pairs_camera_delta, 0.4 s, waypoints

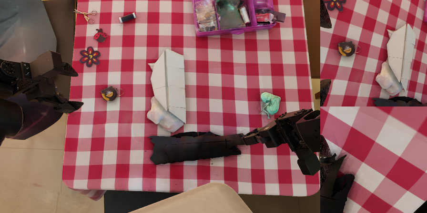R 280 102 972, -36 20 91, -80 44 -41, 9. L -231 -49 862, 52 6 85, 24 95 -21, 82. Camera 995, 0 -22 -98

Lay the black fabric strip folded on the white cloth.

R: position x=+2 y=-34 z=-140 rotation rx=-11.8 ry=+11.3 rz=+7.9 grip=-9 | L: position x=+0 y=+0 z=+0 rotation rx=+0.1 ry=+0.0 rz=+0.0 grip=+1
